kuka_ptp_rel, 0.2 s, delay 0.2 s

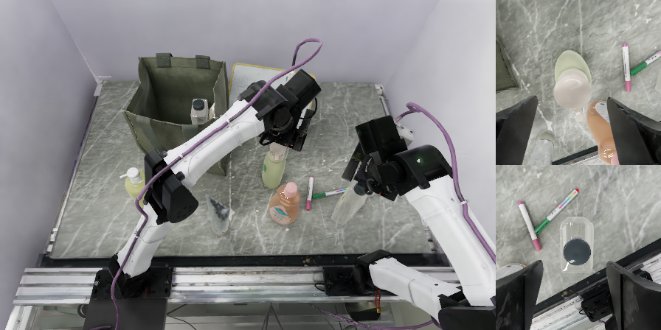R joints 19 60 66 -71 26 43, 208 -288 218, 50 -29 -82, -49 -87 1, 71. L joints -52 129 140 -71 -14 -25, 332 -81 217, 49 -24 -84, -41 -91 2, 79. Camera -126 34 852, 51 -4 -86, -1 -100 4

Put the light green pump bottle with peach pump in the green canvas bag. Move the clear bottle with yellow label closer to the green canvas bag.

R: PTP_REL {A1 -0.54, A2 -1.24, A3 -4.62, A4 3.52, A5 -0.22, A6 -0.53}
R: GRIP(71.5)
L: PTP_REL {A1 -0.04, A2 -0.21, A3 -4.40, A4 3.17, A5 0.08, A6 0.50}
L: GRIP(79.4)
